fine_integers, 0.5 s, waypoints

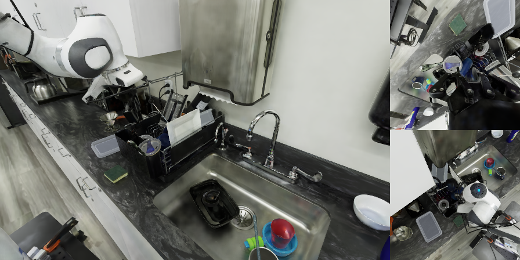R 486 59 410, 20 -3 -98, 78 61 14, 45. Camera 67 -451 742, 72 46 -51, 52 -85 -3
48608,5938,41014,13052,26383,894,4485

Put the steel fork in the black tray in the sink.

51591,12728,38487,15047,25493,-1515,4510
